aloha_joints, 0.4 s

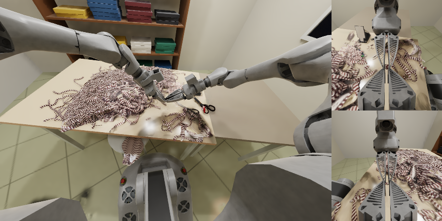R joints 51 -50 -152 -75 81 36 56, 505 -114 124, 1 86 -50, 100 -1 0, 14. L joints -48 34 114 -95 -67 27 -33, 506 -88 117, 0 -58 -81, -100 1 0, 10. Base. Head -10 51. Camera 47 13 591, 61 -16 -78, -15 -98 9
[-0.840, 0.592, 1.987, -1.661, -1.165, 0.470, -0.584, 0.08, 0.894, -0.879, -2.654, -1.304, 1.414, 0.628, 0.982, 0.12, 0.000, 0.000, 0.000, -0.180, 0.899]

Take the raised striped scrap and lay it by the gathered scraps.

[-0.840, 0.592, 1.987, -1.661, -1.164, 0.470, -0.584, 0.06, 0.897, -0.879, -2.655, -1.308, 1.413, 0.629, 0.981, 0.26, 0.000, 0.000, 0.000, -0.180, 0.897]
